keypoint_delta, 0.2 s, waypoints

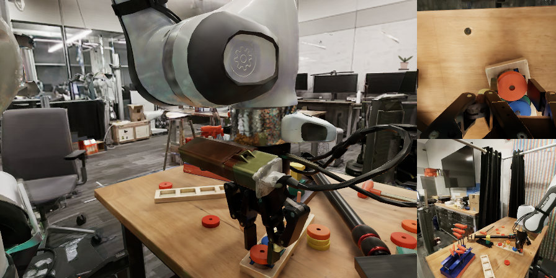R 74 244 343, 1 100 -1, -62 1 78, 36. Camera 277, 0 21 98, 100 2 0

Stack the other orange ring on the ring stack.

R506468503477501529521500474
